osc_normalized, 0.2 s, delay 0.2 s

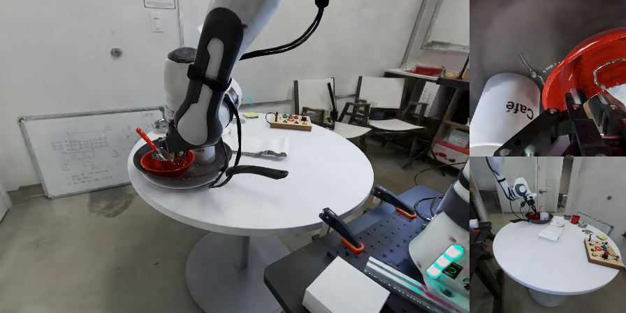R 622 268 65, 43 -6 -90, 13 99 -1, 16. Camera -29 480 417, 75 -47 -47, -52 -85 3

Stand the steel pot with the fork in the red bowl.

[0.005, 0.006, 0.232, 0.004, -0.002, 0.000, 0.61]
